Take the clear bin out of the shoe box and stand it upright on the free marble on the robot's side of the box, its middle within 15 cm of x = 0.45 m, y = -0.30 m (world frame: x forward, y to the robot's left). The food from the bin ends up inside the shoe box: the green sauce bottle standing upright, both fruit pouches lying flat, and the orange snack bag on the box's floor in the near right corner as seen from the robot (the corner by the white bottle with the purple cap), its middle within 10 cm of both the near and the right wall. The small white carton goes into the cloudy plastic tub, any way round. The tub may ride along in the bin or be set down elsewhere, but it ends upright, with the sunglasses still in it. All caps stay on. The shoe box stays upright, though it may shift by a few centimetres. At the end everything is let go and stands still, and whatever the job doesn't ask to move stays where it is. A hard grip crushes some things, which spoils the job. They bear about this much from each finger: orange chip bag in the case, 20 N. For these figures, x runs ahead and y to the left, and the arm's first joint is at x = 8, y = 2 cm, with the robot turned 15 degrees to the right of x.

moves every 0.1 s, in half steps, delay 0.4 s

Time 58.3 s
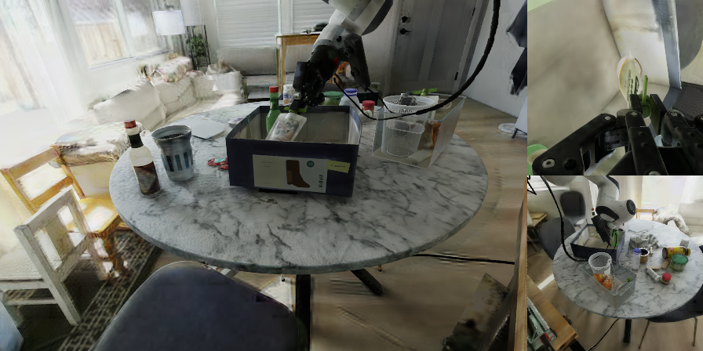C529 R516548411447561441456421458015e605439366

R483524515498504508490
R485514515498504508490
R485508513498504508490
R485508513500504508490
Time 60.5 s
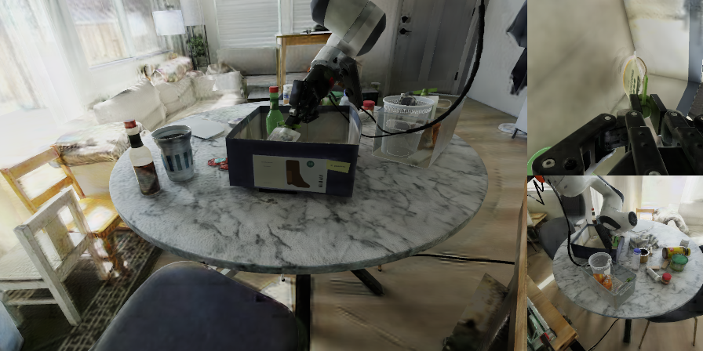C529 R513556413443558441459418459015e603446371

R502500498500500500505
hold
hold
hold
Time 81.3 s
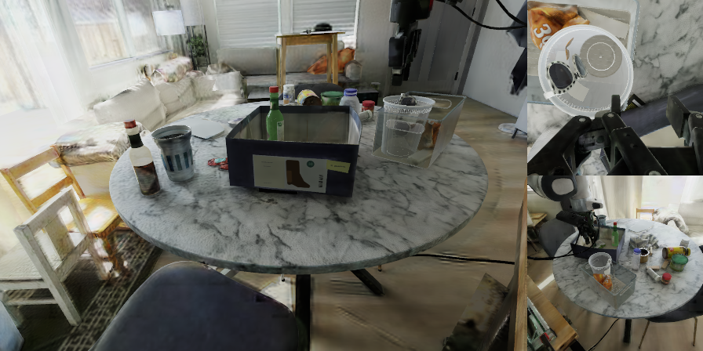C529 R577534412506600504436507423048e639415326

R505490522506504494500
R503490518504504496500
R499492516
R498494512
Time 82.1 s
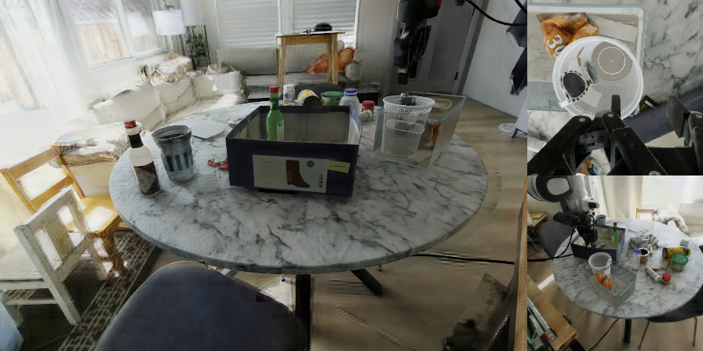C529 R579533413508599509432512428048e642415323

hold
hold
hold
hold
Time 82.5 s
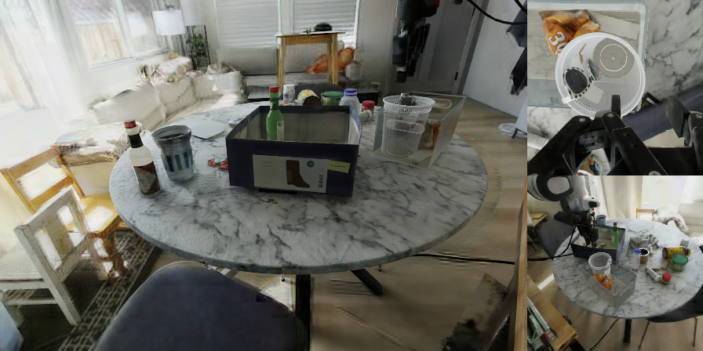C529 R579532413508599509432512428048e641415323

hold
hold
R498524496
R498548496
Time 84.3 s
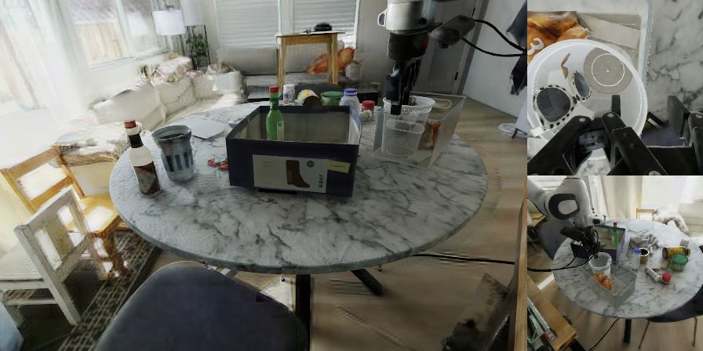C529 R579550413511599507433513427048e631416332

R504498498
R504496498
R502494498
R500494498
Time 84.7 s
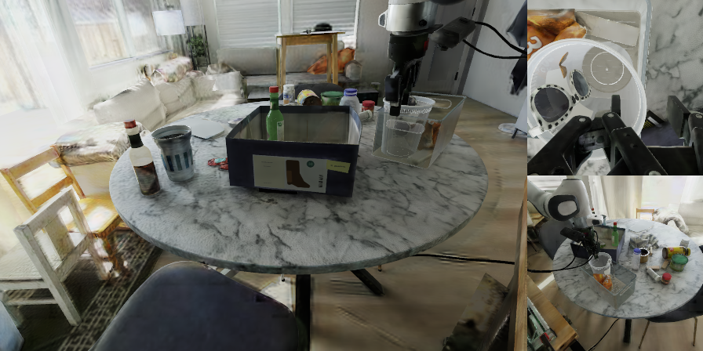C529 R579551413510599509432513428048e631416332

R500496498
hold
hold
hold
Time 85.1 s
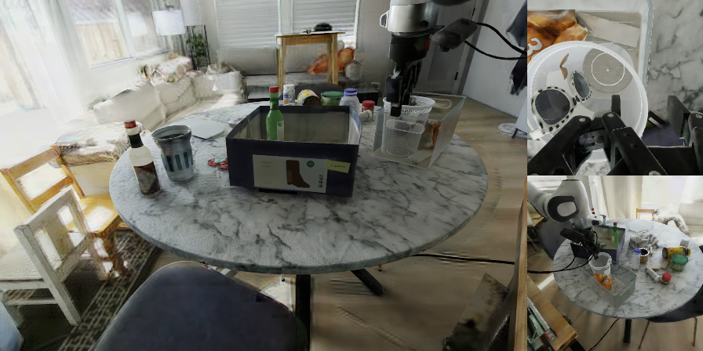C529 R579551413509599509432513428048e631416332

hold
hold
R500500500500500500460
R500500500500500500460
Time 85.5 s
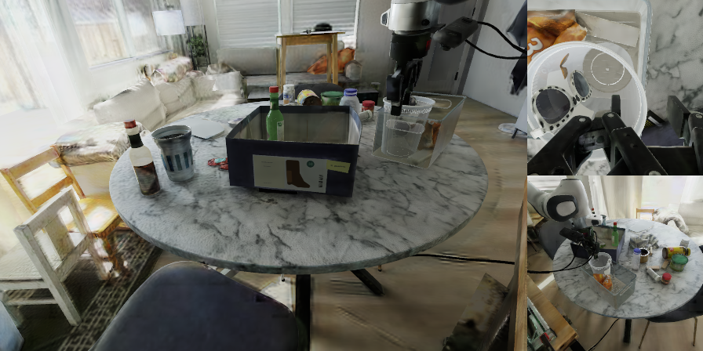C529 R579550413509599509432513428048e632416331

R500500500500500500460
R500500500500500500465
R500500500500500500474
R500500500500500500484
R500500500500500500493
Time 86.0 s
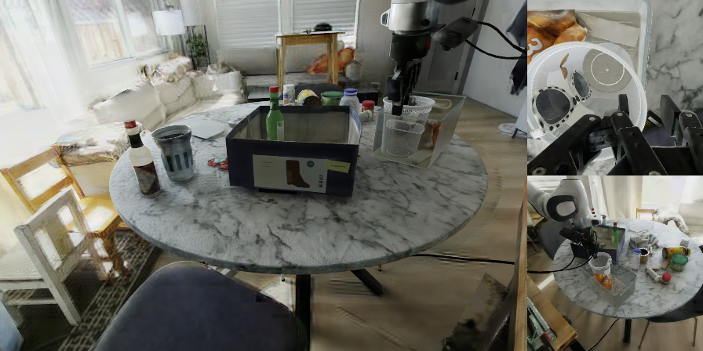C529 R579550413509599509432513428035e632416331

hold
hold
hold
hold
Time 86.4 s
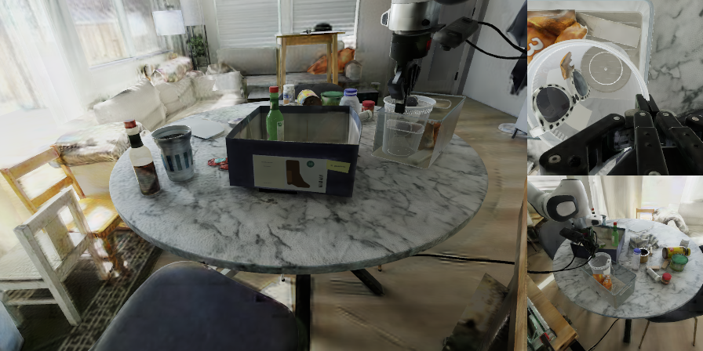C529 R579550413509599509432513428003e632416331

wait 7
R498476500
R498452500
R498424500
R500402498
R500376498
R500360498
R500354496
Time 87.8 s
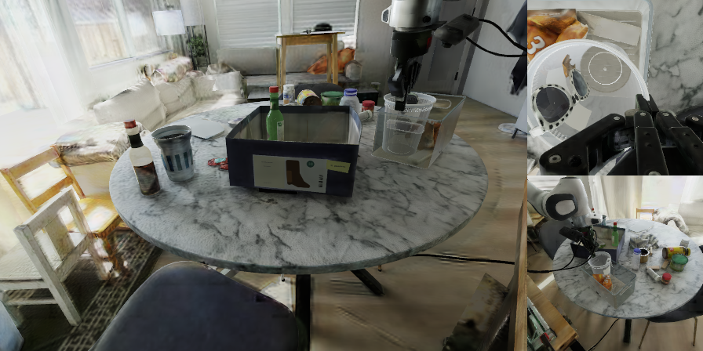C529 R579548413509599510432513428003e634416330

R500358496
R498386496496496498497
R496412496496494498497
R494452496496494498497
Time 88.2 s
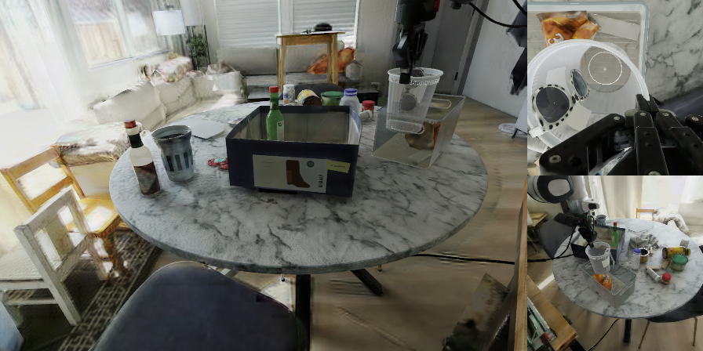C529 R579531413508599510431513429003e642415323

R492478498494494498497
R492494498494494498497
R492500498494496498497
R492500498494496498497
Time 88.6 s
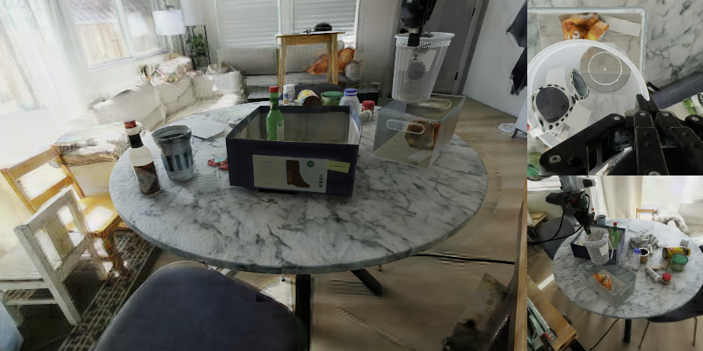C529 R580513413508599511430514430003e648415317

R492500498494496498497
R490500500494496500497
R490500502
R492502502
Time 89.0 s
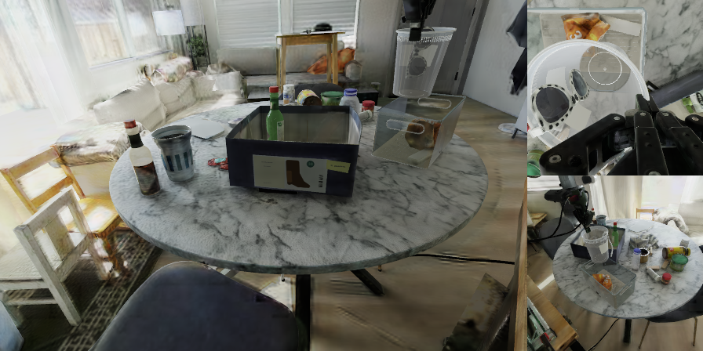C529 R580512413508599511431514429003e649416316

R494502500
hold
hold
hold
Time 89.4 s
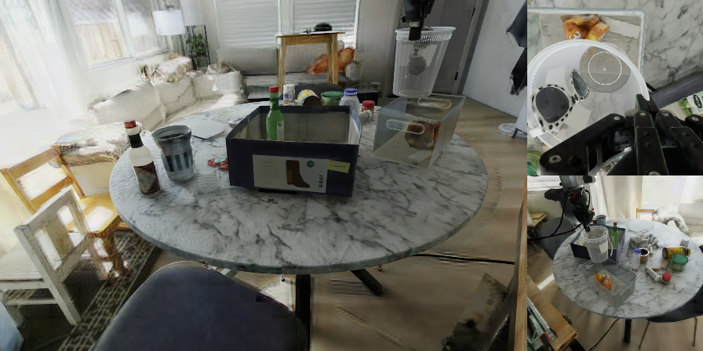C529 R579511413509599510432513428003e648415317

hold
hold
R489498468
R476498439
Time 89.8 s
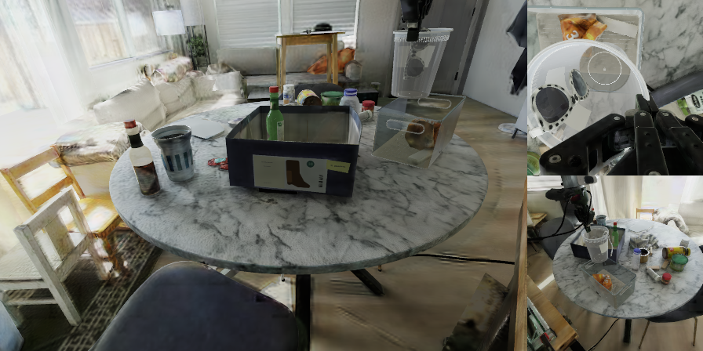C529 R579512413509599508432512427003e647415318

R456498392
R446500358
R442502336
R447502328504504502497
R458526342506504502497
R466550359506506502497
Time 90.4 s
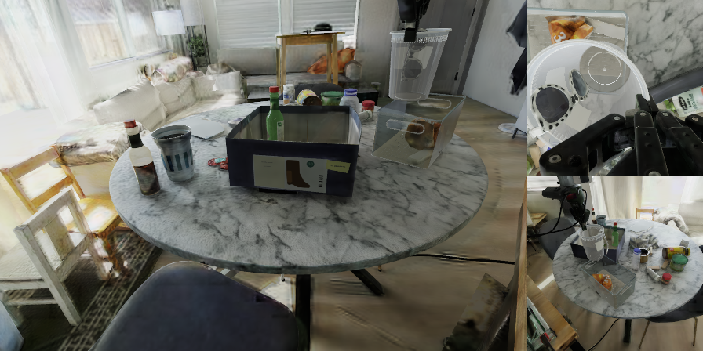C529 R575512408509599507433512426003e647415317

R482588401504506502497
R490616440504506504497
R501634474504506504497
R504644492502506504497
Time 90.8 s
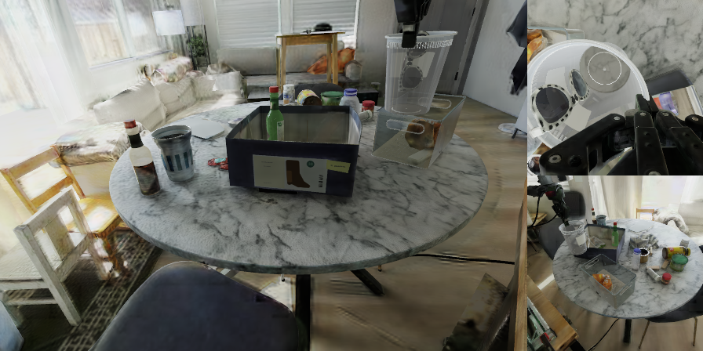C529 R563512383510599507434512426003e652416311

R504628498502506502497
R504610504
R504582508504504502497
R504562510506504502497
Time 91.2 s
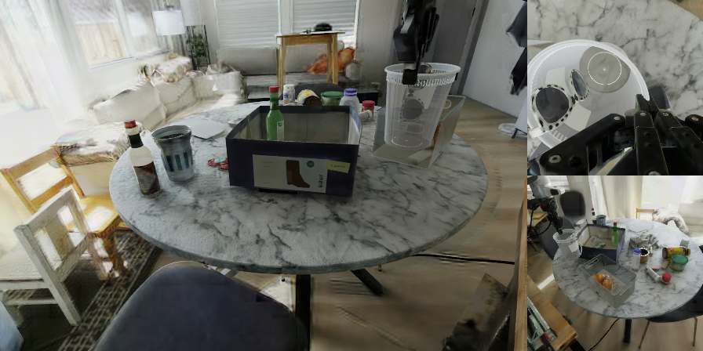C529 R560527370510599508434512426003e651416310

R506550510506502502497
R508546510508502502497
R508544510508502500497
R510544508508502500497
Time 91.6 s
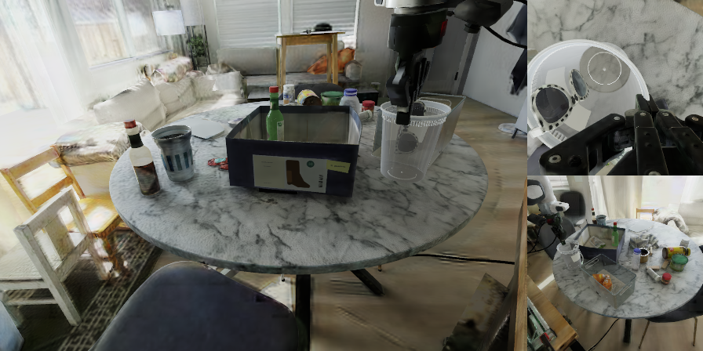C529 R560541368509599506433511426003e643415315

R508534508508502500497
R508524508508502500497
R508514508508502502497
R508510510508502502497
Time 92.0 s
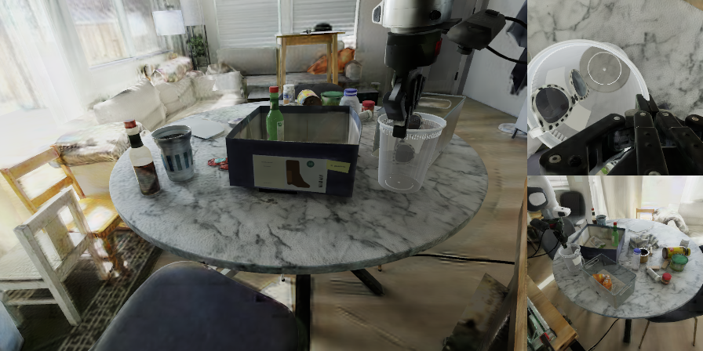C529 R559548369509599506433510427003e639415317

R508508510508502502497
R510508508508500502497
R510506504
R508504502
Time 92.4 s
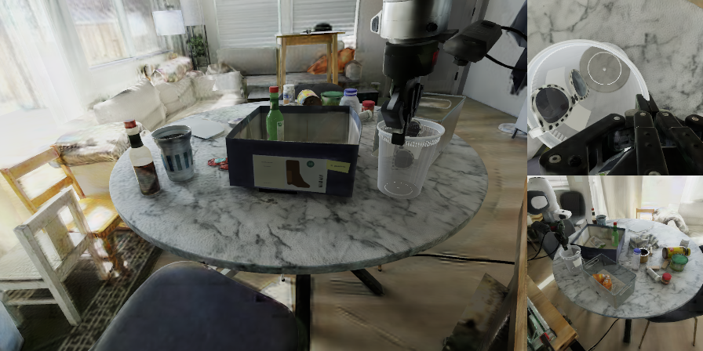C529 R559551369510599506433511427003e637415319

R506502500
R506502500
R506502500
R506502500
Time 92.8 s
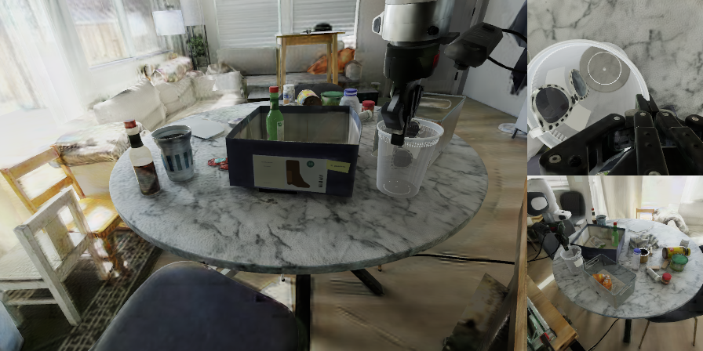C529 R560552370509599509432512427003e637415319

R504502498
R504502498
hold
hold
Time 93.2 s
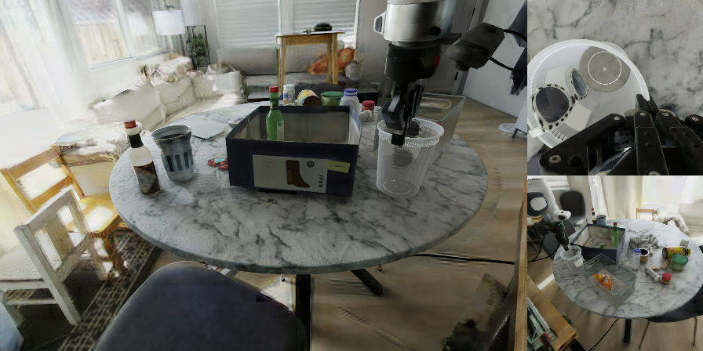C529 R560552370508599510432512427003e637415318

R502502498498500498540
R502502498498500498540
R502500498498500498540
R494496502500500500540
R490492504500500500540
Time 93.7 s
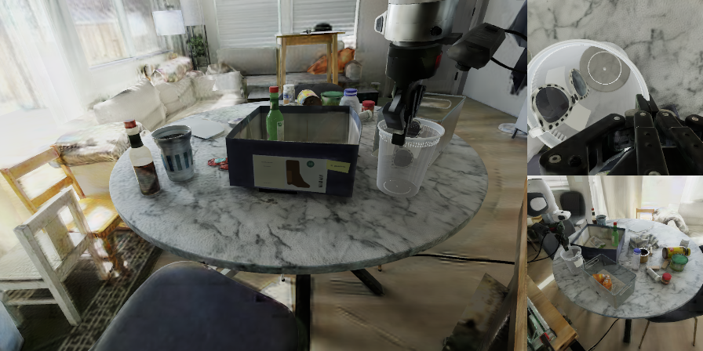C529 R560552370508599510432512427004e637415318

R490492504500500500540
R490492504500500500540
R492494504500500500537
R496496502500500500528
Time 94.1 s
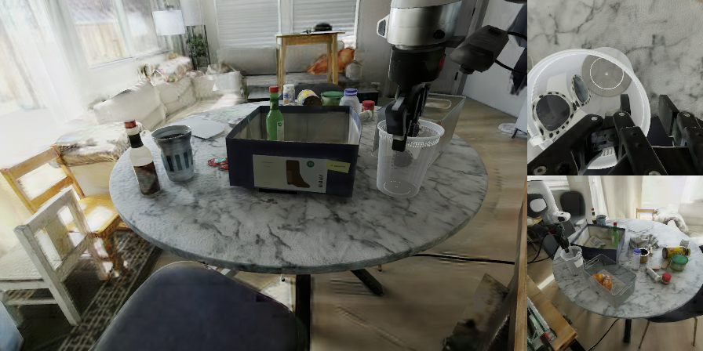C529 R562553369509599509432513427037e637415318

R498498500498500498519
R500500498498500498511
hold
hold
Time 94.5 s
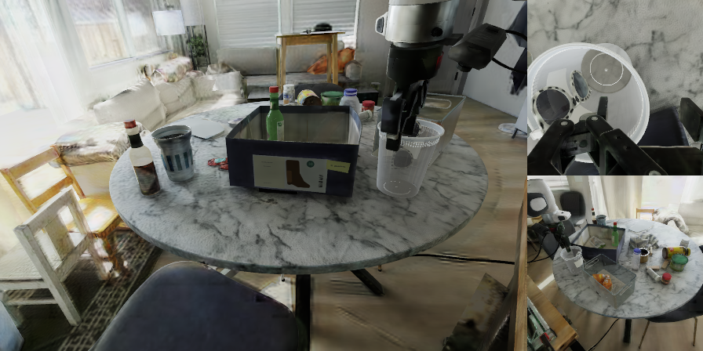C529 R561552370508599509432513428069e637415318

R498504498
R498502498
hold
hold
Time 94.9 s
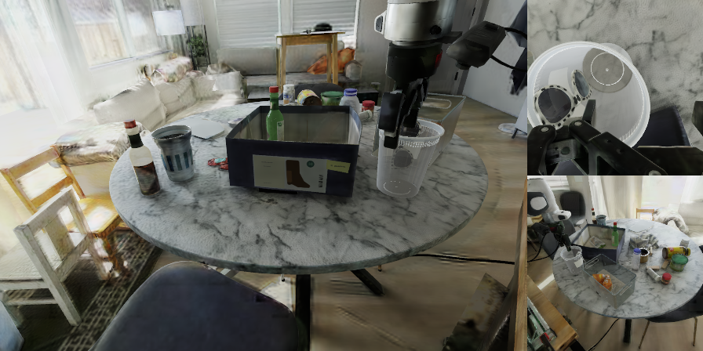C529 R561552370509599509432513428088e637415318

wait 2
R500470498
R500440498
R510408512
R523386523
R558406562
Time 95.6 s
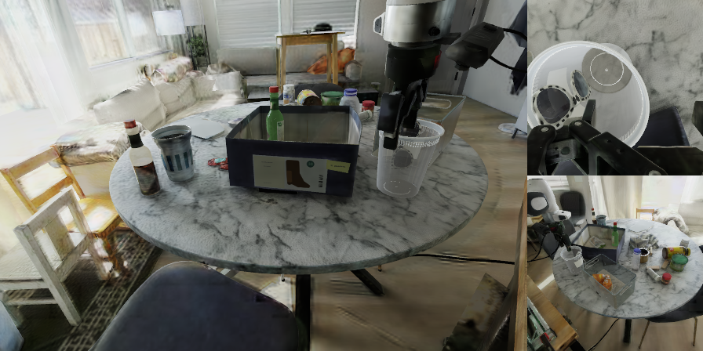C529 R560552370510599509432513427088e637415318

R588436594
R613466621
R625486635
R629498637
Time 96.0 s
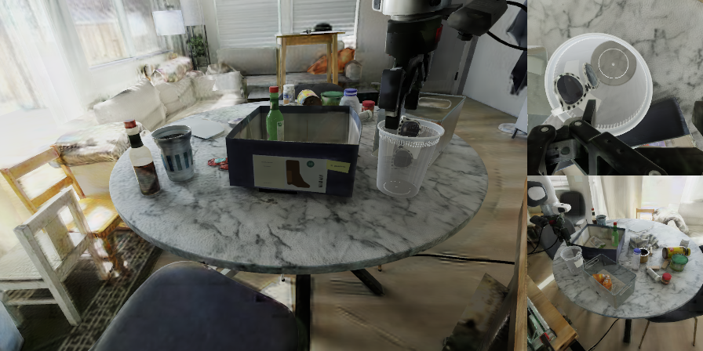C529 R561541373511599509433514427088e642415315

R623502637
R616512641510512494500
R610524645514528489500
R601544638519544481500
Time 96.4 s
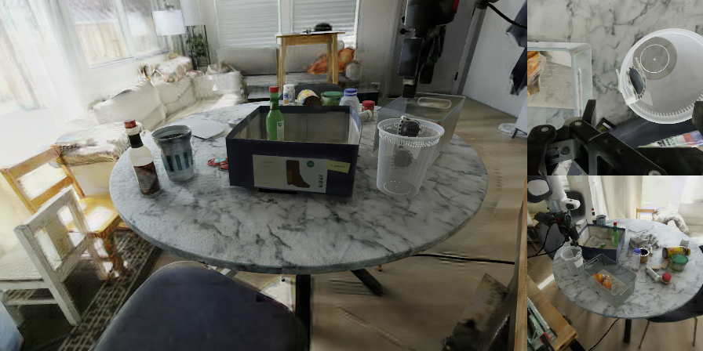C529 R576535390509599507432511428088e648416313

R591560630521554477500
R568560605519550479500
R549552584515542483500
R526534557512526488500
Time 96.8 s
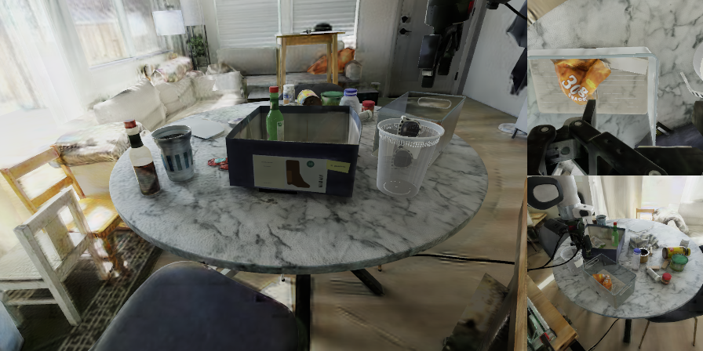C529 R595536409512599508426515434088e647415317

R510516538510514494500
R503506524508506498500
R501500516508504498500
R503498514508502500500
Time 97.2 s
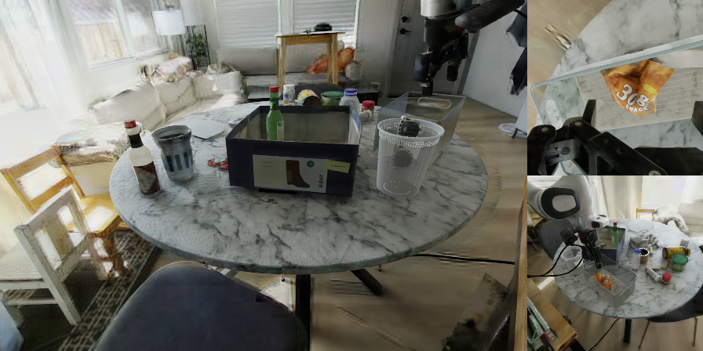C529 R606543422525596510415526454088e638415327

R504498512508502500500
R504500508
R502502504
hold
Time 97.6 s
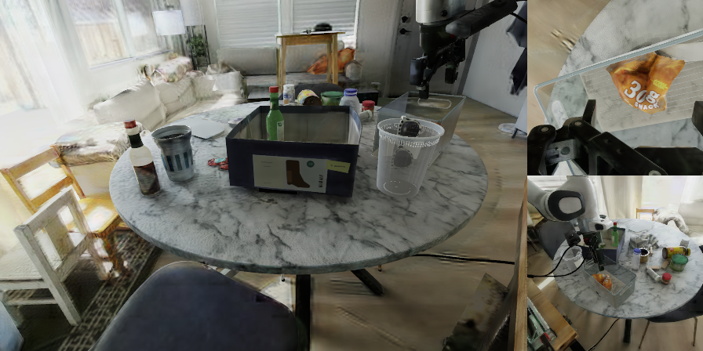C529 R606545425527596510414528458088e635416331

R500504496
R500504494
R502502494
hold
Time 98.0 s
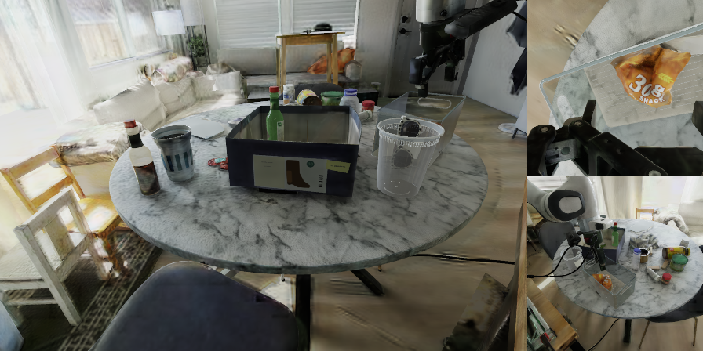C529 R607544427527595513413530460088e635416330

hold
hold
hold
hold
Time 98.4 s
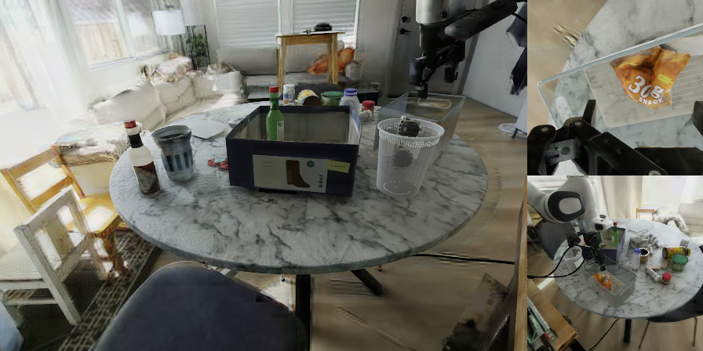C529 R607545426527596513413530460088e635416331

R500520504
R502544508
R504570512
R505590516
R507590516
R507584518
R509574516
